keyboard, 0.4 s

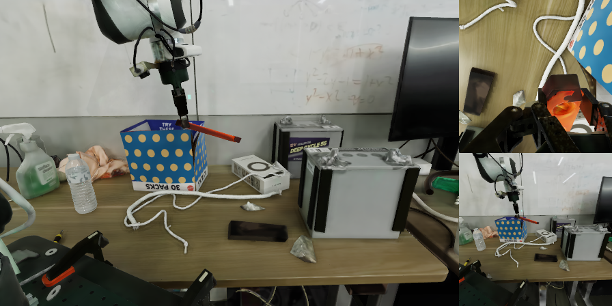R -133 151 686, 13 99 3, -24 0 97, 41. Camera 425, 0 34 94, 100 1 0

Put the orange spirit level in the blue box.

> a29 r21 w27 k1 e3 j2 x40
